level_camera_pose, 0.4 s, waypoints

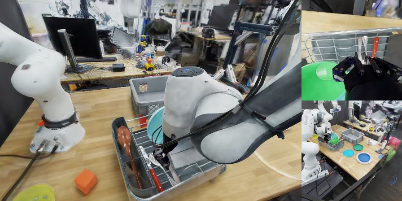R 79 463 296, 0 100 -1, -94 -1 -34, 26. Camera 545, 1 56 83, 100 -2 0
R520616324500600499406499466026

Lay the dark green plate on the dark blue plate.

R523593326500600500407500464025
